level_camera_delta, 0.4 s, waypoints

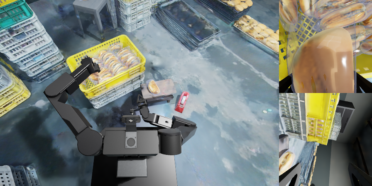R 1 1050 506, -26 5 96, -18 -98 0, 75. L -370 961 678, -5 99 14, 92 -1 39, 79. Camera 1445, 0 89 46, 100 0 0

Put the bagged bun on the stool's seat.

R501496502502500499501 L659494494505523492498
